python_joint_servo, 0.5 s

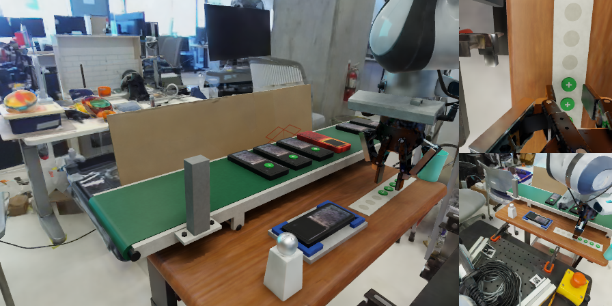R joints 4 27 -18 -133 18 157 56, 491 -146 33, -1 0 -100, 100 9 -1, 35. Camera 251 422 295, 75 -55 -37, -59 -81 2
arm.servo_j([0.063, 0.476, -0.310, -2.315, 0.311, 2.737, 0.974])
arm.gripper.move(0.035)

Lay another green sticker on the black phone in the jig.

arm.servo_j([0.047, 0.530, -0.284, -2.283, 0.337, 2.753, 0.960])
arm.gripper.move(0.034)
